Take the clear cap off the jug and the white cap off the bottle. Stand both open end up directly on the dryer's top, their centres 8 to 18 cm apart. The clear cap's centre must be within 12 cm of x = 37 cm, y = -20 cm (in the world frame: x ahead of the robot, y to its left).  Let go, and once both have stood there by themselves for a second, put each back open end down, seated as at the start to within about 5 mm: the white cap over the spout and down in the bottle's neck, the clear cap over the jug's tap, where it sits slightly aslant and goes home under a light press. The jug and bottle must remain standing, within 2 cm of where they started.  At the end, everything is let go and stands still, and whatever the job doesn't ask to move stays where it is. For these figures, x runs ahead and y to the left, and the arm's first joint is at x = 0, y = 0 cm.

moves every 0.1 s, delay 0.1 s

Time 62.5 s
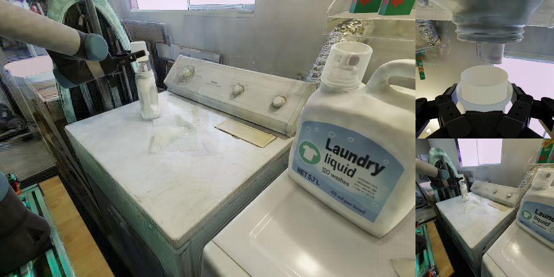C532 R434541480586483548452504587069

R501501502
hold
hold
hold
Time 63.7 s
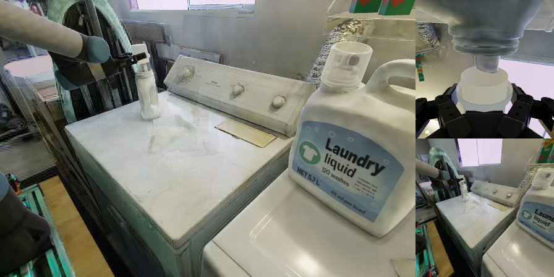C532 R434545481586484549452505587069

R500531499
R500529499
R500526499
R500523498
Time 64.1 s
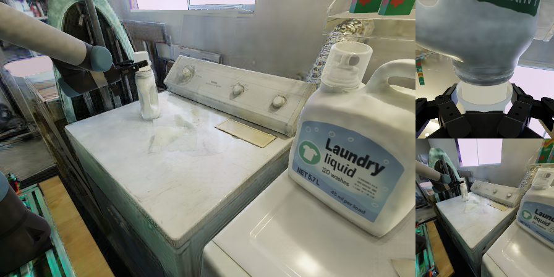C532 R434552481586484549451505587069

R500517498
R500512498
R500507498
R500505499
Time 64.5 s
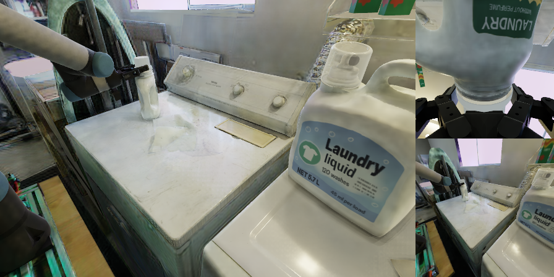C532 R434555481586484549451505587069

R500503499
hold
hold
hold
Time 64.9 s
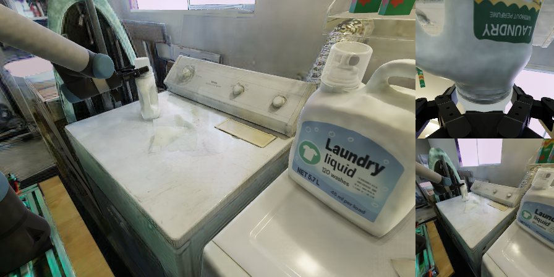C532 R434556481586484549451505587069

R500500499500500500515
R500500499500500500515
R500500499500500500515
R500499500500500500515
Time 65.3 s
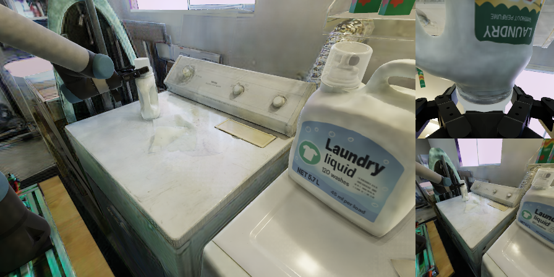C532 R434557481586484549452505587072

R500499500500500500512
hold
hold
R500498501
R500498501
R500498501
R500498501
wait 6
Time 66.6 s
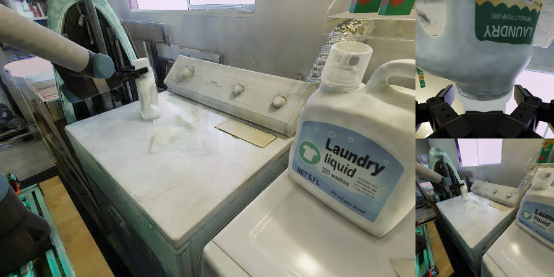C532 R434556481586484548452505587084

R491500495
R482499490
R466499481
R453499473
R452499473
R455499474
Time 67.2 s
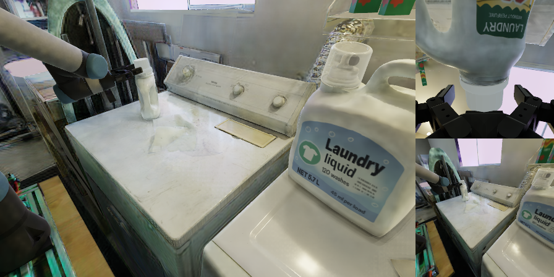C532 R426556477586484548452504587084

R468500481
R479501487
R488501492
R494502496
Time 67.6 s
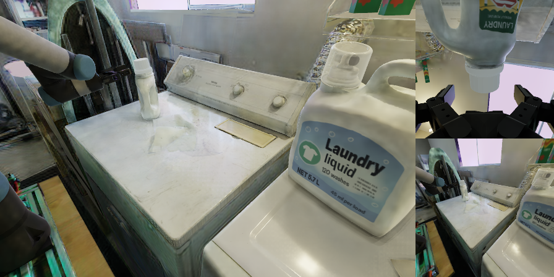C532 R419555472586484548452504587084

R497502498
hold
hold
hold
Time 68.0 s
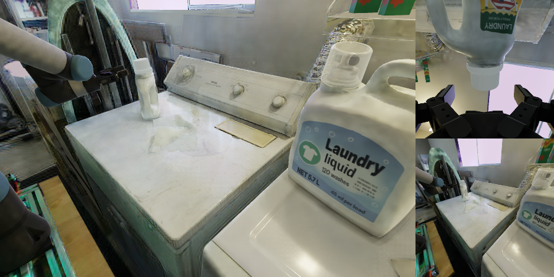C532 R418556472586484549452505587084

R502500501
R502500501
R502500501
hold
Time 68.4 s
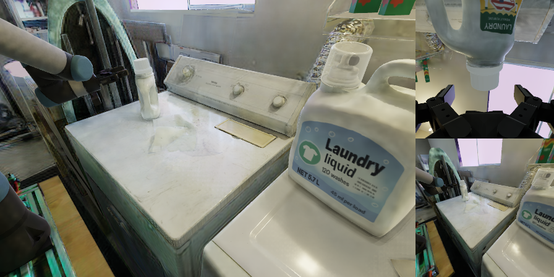C532 R418556472586484549451505587084

hold
hold
hold
hold
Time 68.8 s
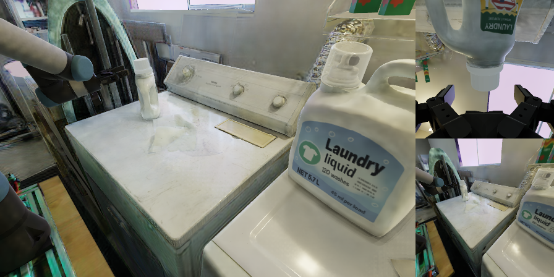C532 R418556472586484549452505587084

hold
hold
hold
hold
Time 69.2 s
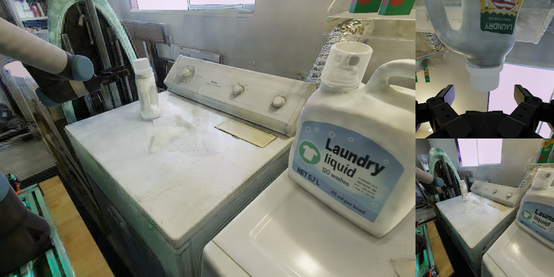C532 R418556472586484549452505587084

done
